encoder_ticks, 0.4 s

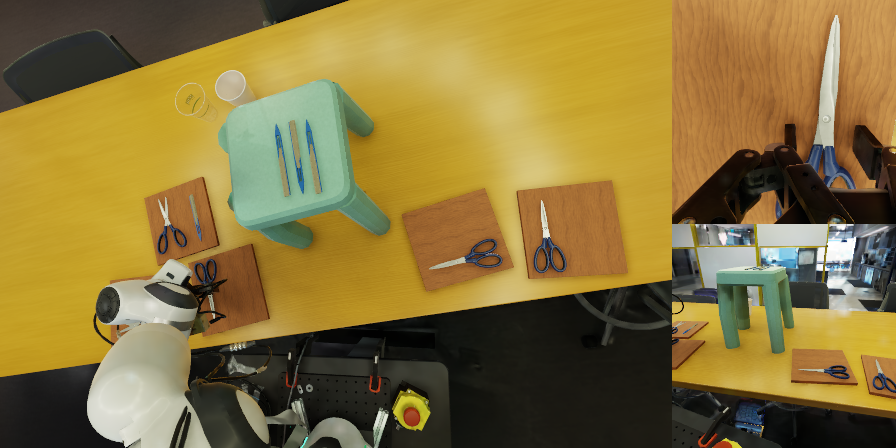R joints 3 31 40 -129 -41 148 57, 366 380 26, 0 -1 -100, -29 96 -1, 42. Camera 452 -196 965, 11 22 -97, 3 -98 -22
2085,2404,2499,580,1582,3730,2699,42

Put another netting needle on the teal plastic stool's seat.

2051,2408,2542,674,1643,3638,2611,71
